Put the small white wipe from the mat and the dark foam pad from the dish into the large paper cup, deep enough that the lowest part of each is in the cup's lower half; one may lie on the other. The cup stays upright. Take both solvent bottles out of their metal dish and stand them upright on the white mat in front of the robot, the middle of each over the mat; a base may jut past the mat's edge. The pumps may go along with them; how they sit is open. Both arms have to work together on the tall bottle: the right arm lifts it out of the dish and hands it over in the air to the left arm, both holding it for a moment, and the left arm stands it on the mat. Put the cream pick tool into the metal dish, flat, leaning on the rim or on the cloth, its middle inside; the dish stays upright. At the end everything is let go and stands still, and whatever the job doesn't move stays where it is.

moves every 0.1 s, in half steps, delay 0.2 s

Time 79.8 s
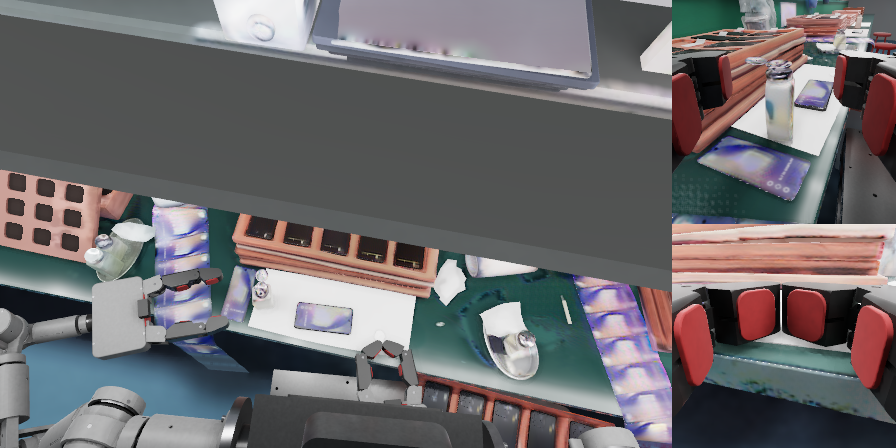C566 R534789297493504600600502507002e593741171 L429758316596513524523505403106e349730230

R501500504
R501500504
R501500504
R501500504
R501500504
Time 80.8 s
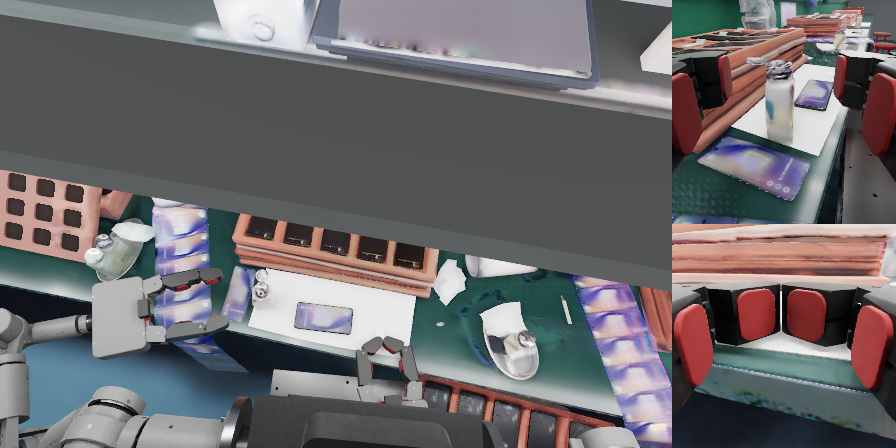C566 R535789300493504600600502507002e593741172 L429758316596513524523505403106e349730230

R501500504
R501500506
R501500506
R501500504
R501500504
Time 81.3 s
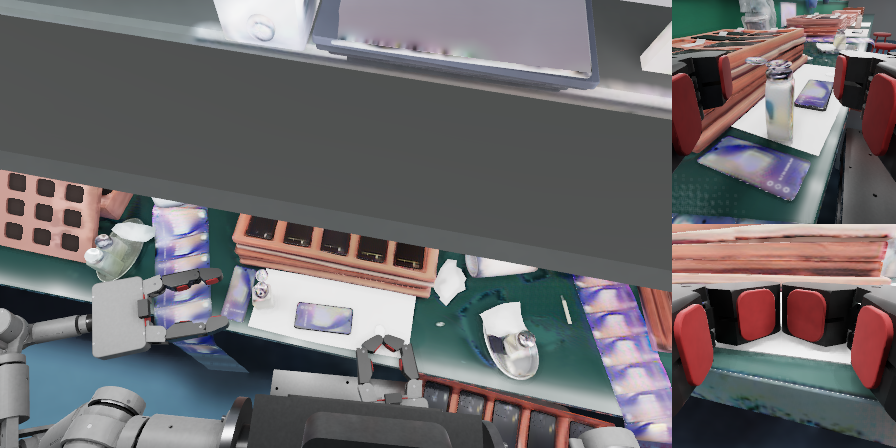C566 R535789301493504600600502507002e594742172 L429758316596513524523505403106e349730230

R501500504
R501500504
R501500504
R501500506
R501500506
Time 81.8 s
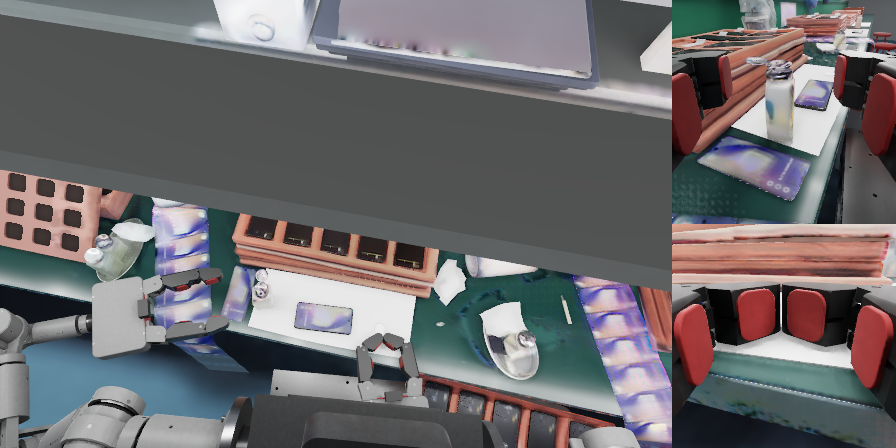C566 R535789302493504600600502507002e594742172 L429758316596513524523505403106e349730230

R501500504
R501500504
R501500504
R501500504
R501500506
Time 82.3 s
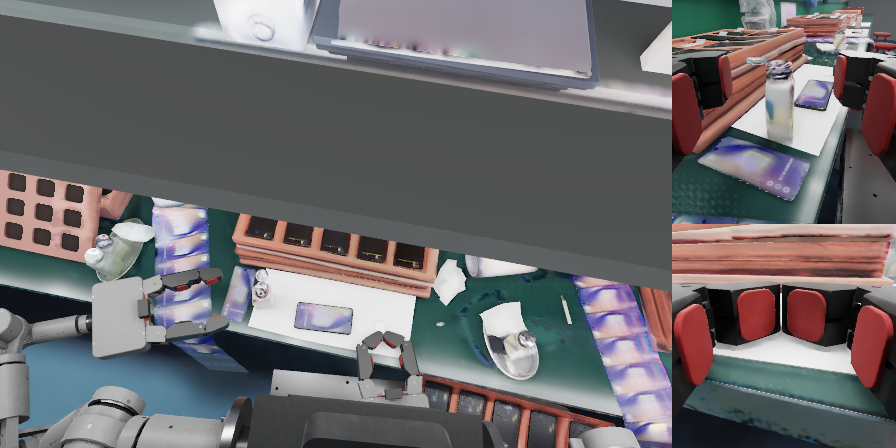C566 R535789303493504600600502507002e594742173 L429758316596513524523505403106e349730230

R501500506
R501500504
R501500504
R501500504
R501500504
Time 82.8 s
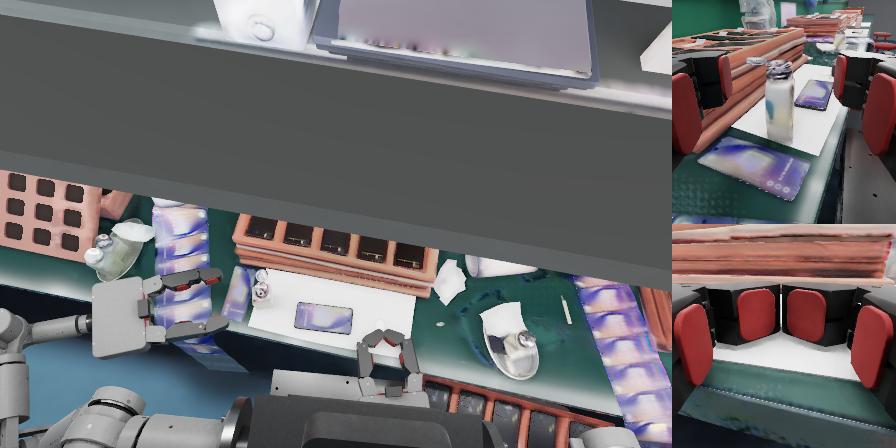C566 R535789305493504600600502507002e594743173 L429758316596513524523505403106e349730230

R501500504
R501500506
R501500506
R501502504
R501500504
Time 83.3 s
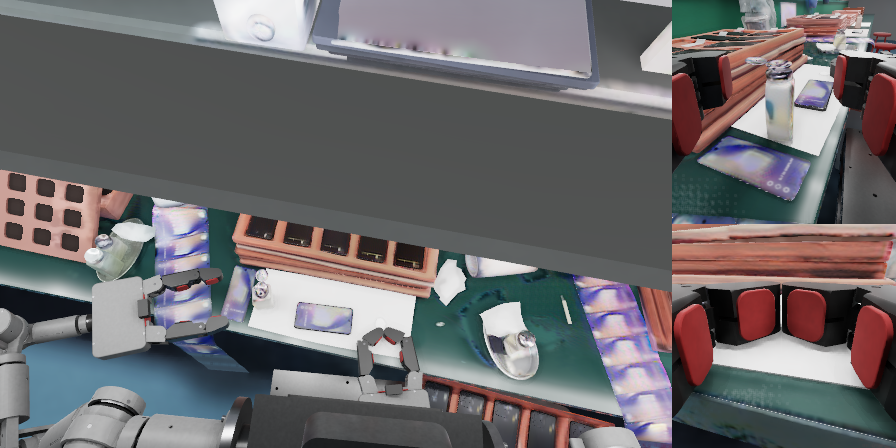C566 R535789306493504600600502507002e594743173 L429758316596513524523505403106e349730230

R501500504
R501500504
hold
hold
hold
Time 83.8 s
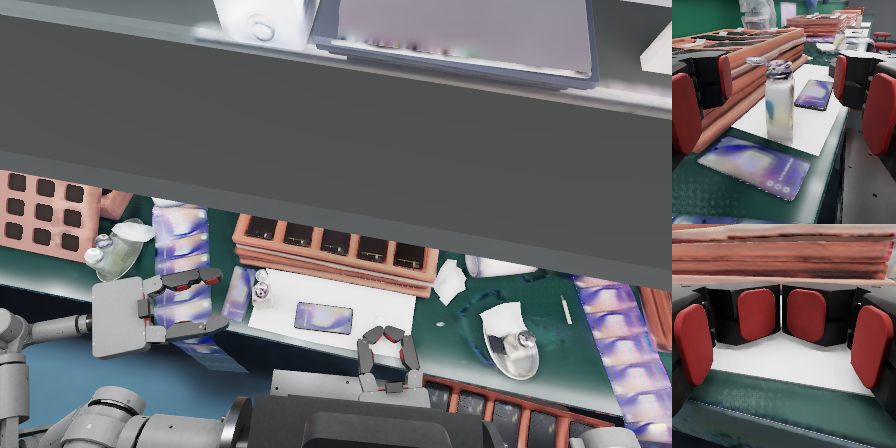C566 R536789307493504600600502507002e595743173 L429758316596513524523505403106e349730230

hold
R501492494
R500486488
R499482494500486498540
R498478500500472498540
R502480502500466498540
R503486504500464498540
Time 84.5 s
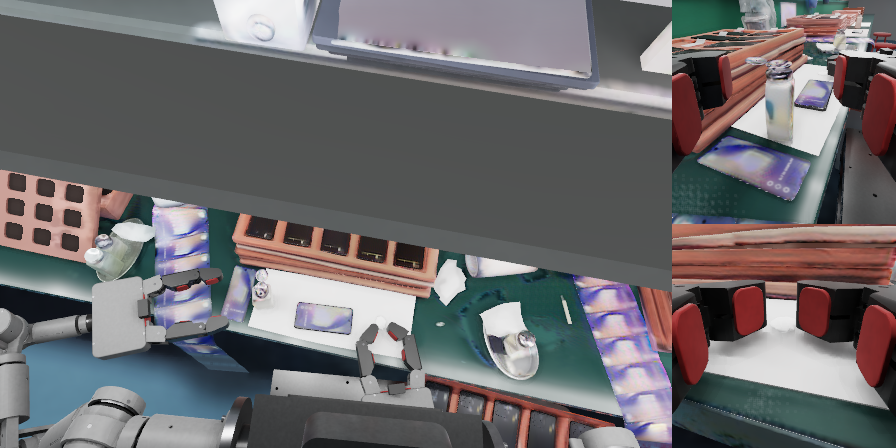C566 R536786306484504599599501516048e606742172 L429758316596513524523505403106e349730230

R499490504498462498540
R501490504498462498532
R505486505500464498536
R505486505500466498509
R504492503500482500500
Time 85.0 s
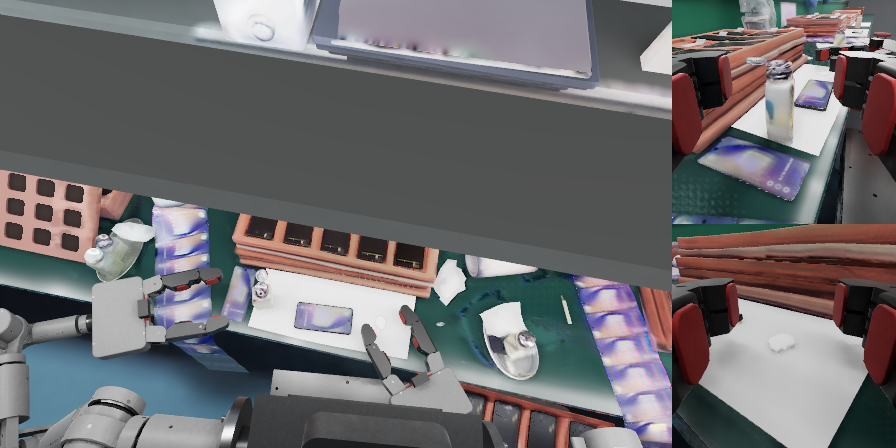C566 R536782307452505587587501548106e637742177 L429758316596513524523505403106e349730230

hold
hold
hold
hold
R498498500502498500500e503500504
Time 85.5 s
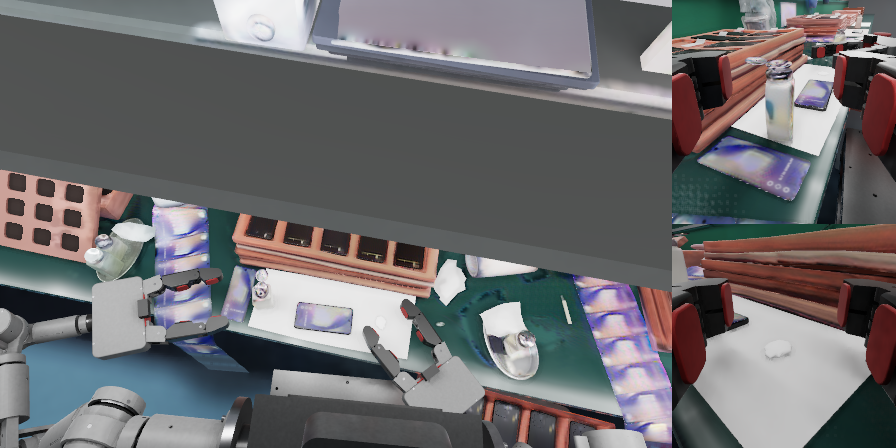C566 R537780308445505583583501555106e651741186 L429758316596513524523505403106e349730230

R492498499504492503500e512502518
R486500498504486503500e524504533
R482504498504480503500e534504547
R486512498504476503500e537502555
R494522501502474498500e539498558
R502530502501476496500e537494555
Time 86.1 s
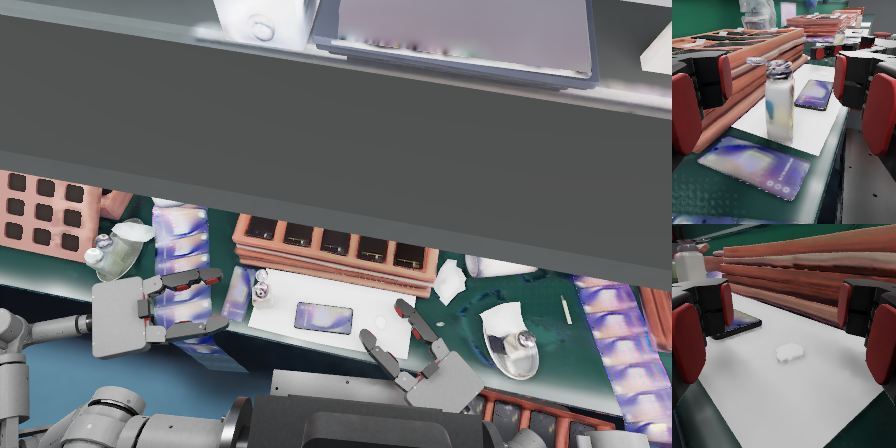C566 R533781307433501574574503567106e656741193 L429758316596513524523505403106e349730230

R510534503497482496500e532492547
R514528504497486496500e526492536
R510518503498490498500e515494522
R504508503e507498511
hold
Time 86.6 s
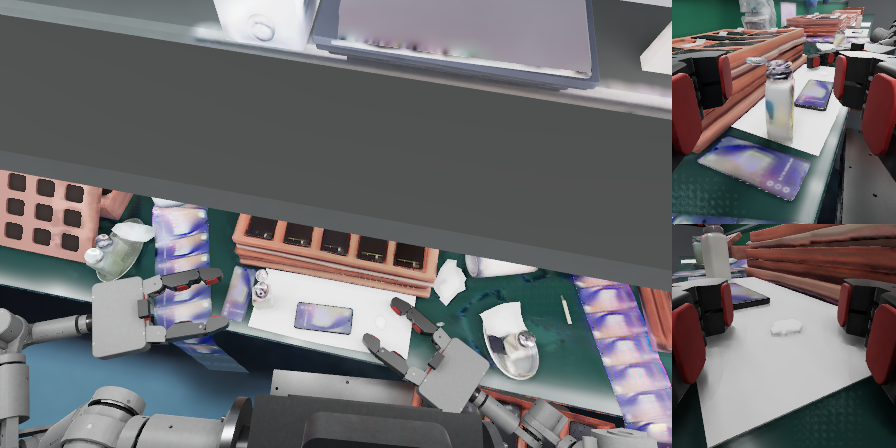C566 R535789308423505563563502577106e663740204 L429758316596513524523505403106e349730230

hold
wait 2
R500502500
R502504500
R502506500
R500506500e490504487
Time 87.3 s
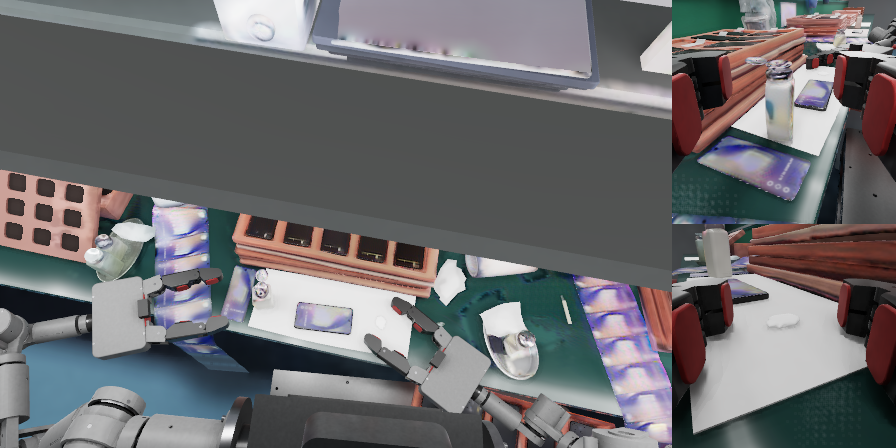C566 R535789308422505563563502578106e663740204 L429758316596513524523505403106e349730230

Re490504485
R498504498
R500504498
R500506500
R500508500
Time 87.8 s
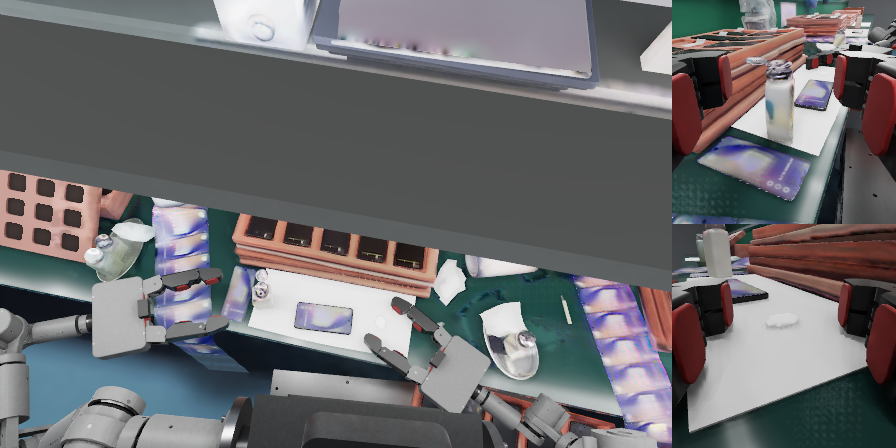C566 R535789308422504563563501578106e662741203 L429758316596513524523505403106e349730230

R500500500
R500500500
hold
hold
hold
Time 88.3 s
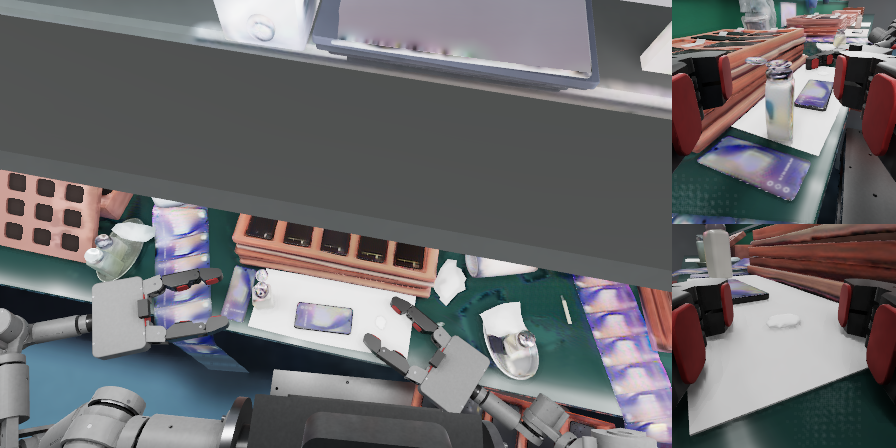C566 R535789308422504563563501578106e662741203 L429758316596513524523505403106e349730230

R500498500
R500496500
R500496500500500500474
R500498500500500500474
R500502500500500500496
R500502500502500500487
R500502500500500500492
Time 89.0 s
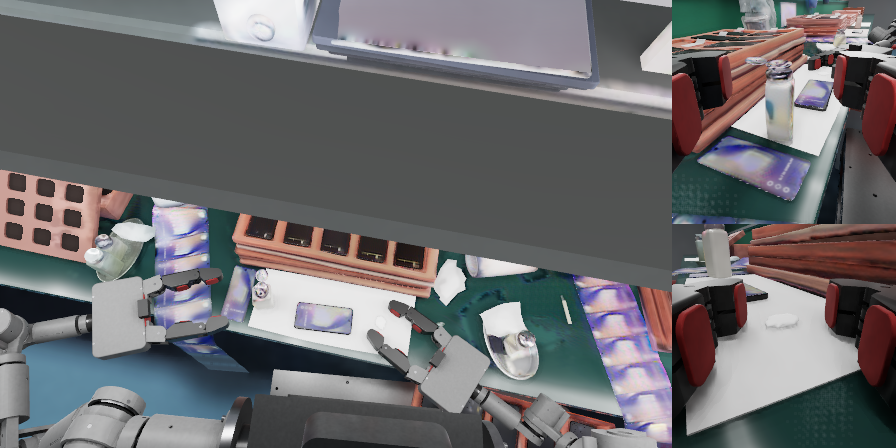C566 R535789308422504563563501578067e662741203 L429758316596513524523505403106e349730230

R500504500
R500504500500500500495e489506490
R500504500502500500491e489506490
R500504502
R500504500500500500496
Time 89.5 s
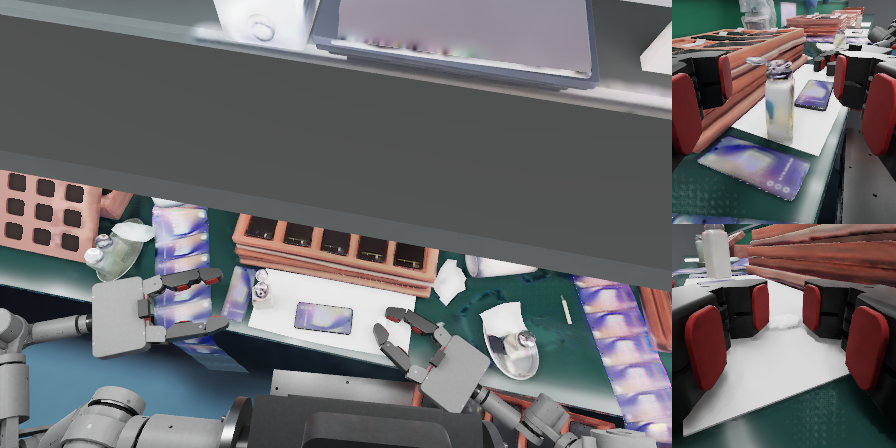C566 R535789308422504563563501578049e661741202 L429758316596513524523505403106e349730230

R500506500500500500485
R500504500
hold
R500504500500500500492
R502504500500500500488
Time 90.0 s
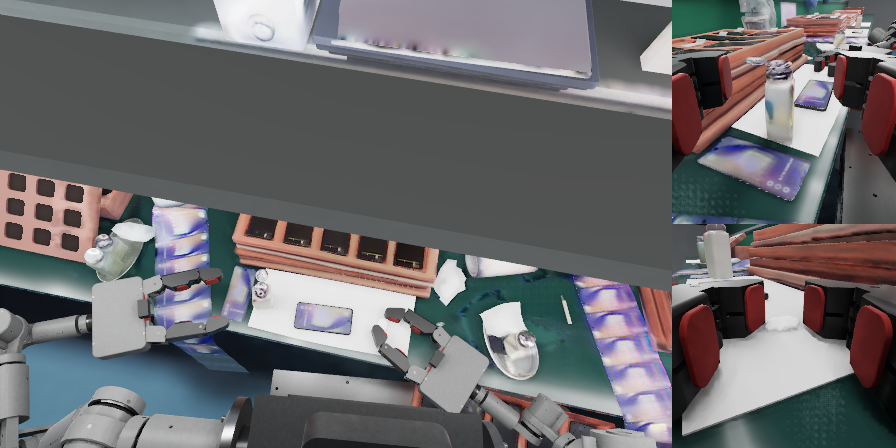C566 R534789308422503562562502578030e660742202 L429758316596513524523505403106e349730230

hold
R500502500498500500506
R500502500498500500489
R500502500500500500495
hold
